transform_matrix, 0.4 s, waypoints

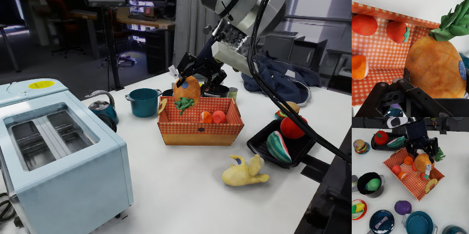R 633 -24 181, 43 30 -85, 43 76 49, 72. Camera 242 447 454, 59 -62 -52, -73 -69 0
matrix: -0.794 0.435 0.426 0.633 0.578 0.758 0.302 -0.024 -0.191 0.486 -0.853 0.181; gripper: 0.072

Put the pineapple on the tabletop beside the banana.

matrix: -0.915 0.379 0.141 0.555 0.396 0.910 0.121 0.043 -0.083 0.166 -0.983 0.151; gripper: 0.032
